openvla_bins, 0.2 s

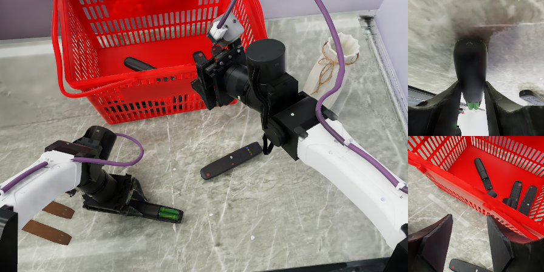R 0 -117 739, -66 -46 60, 73 -59 34, 46. L -151 160 859, 25 49 84, 24 -87 43, 32. Camera 870, 0 -44 -90

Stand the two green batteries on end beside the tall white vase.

123 161 128 131 116 114 127 128 128 128 128 128 128 0
